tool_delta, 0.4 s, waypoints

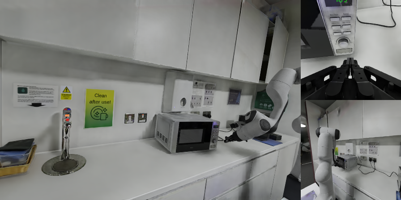R 616 362 1072, -19 62 76, 97 0 24, 1. Camera 489, 1 10 100, 100 -10 0

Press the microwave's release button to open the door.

R489497527502504498499
